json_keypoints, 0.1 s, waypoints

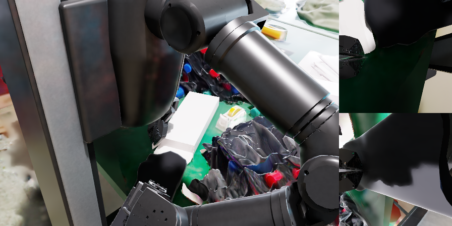R -29 -99 50, 48 57 -67, -42 82 39, 0. L 136 61 37, -34 -5 -94, -14 99 0, 1. Camera -402 -561 716, 57 59 -57, 72 -70 0
{"right": {"points": [-86.9, -167.4, 130.0, -25.3, -107.5, 45.6, -33.7, -91.2, 53.5]}, "left": {"points": [177.0, 66.9, 150.1, 134.5, 71.3, 37.4, 137.6, 50.4, 37.4]}}

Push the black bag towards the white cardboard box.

{"right": {"points": [-87.1, -169.2, 129.0, -25.4, -111.0, 43.6, -33.9, -94.5, 51.0]}, "left": {"points": [181.2, 67.3, 145.3, 138.7, 69.0, 32.7, 142.5, 49.4, 32.7]}}
